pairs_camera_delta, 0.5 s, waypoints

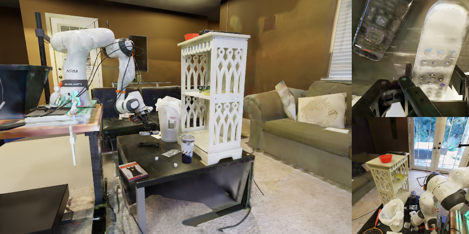R -199 123 1471, 32 90 30, -45 -14 88, 47. Camera 517, 0 -98 -21

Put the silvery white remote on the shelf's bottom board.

position x=+118 y=-23 z=-105 rotation rx=-2.5 ry=+2.1 rz=+2.3 grip=-40
